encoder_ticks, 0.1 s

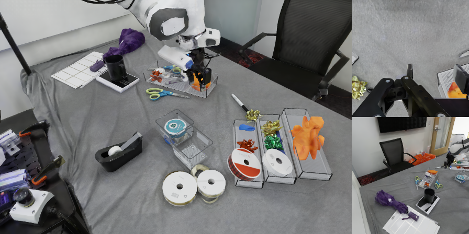R joints -15 45 2 -85 -2 135 -15, 723 -168 122, 9 -2 -100, -1 100 -3, 60. Camera 269 -721 619, 40 62 -67, 81 -58 -6
1881,2557,2070,1085,2030,3588,1882,60

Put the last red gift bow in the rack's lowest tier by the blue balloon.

1915,2532,2075,1046,1999,3591,1873,60
